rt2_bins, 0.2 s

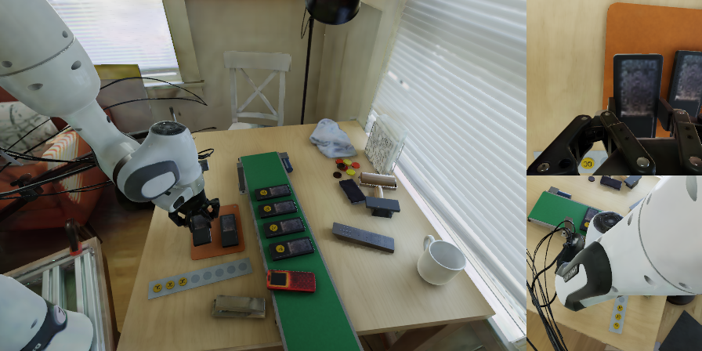R 374 135 57, 0 1 -100, 96 -28 0, 50. Camera 303 -359 679, 38 63 -68, 85 -53 -2

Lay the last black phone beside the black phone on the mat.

0 128 129 123 128 128 127 167
